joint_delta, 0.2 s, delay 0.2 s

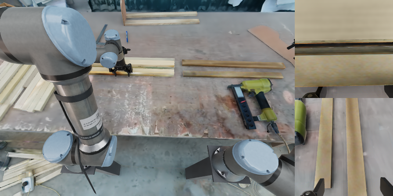R joints -125 -150 -29 -110 115 -128, 624 -819 131, 1 52 -85, 100 -2 0, 87. L joints -90 -111 -116 -43 90 0, 522 225 12, 0 0 -100, -1 -100 0, 88. Camera -109 -1 757, 52 5 -85, 5 -100 -3

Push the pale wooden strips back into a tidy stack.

R500500500500500500501 L499496504498500499499
